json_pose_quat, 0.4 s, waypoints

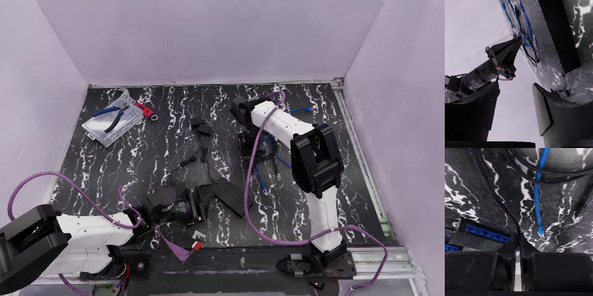R 303 -116 54, -10 -3 -99, 0 -100 3, 3. L 202 17 103, 35 -86 -36, 19 44 -88, 48. Camera -117 -14 843, 53 -1 -84, -2 -100 0
{"right": {"position": [0.303, -0.116, 0.054], "rotation": [0.013, 0.999, 0.000, -0.052], "gripper": 0.003}, "left": {"position": [0.202, 0.017, 0.103], "rotation": [0.203, -0.016, 0.824, -0.528], "gripper": 0.048}}

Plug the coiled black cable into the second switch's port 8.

{"right": {"position": [0.281, -0.089, 0.065], "rotation": [0.032, 0.967, -0.214, -0.131], "gripper": 0.000}, "left": {"rotation": [0.202, -0.017, 0.825, -0.527]}}
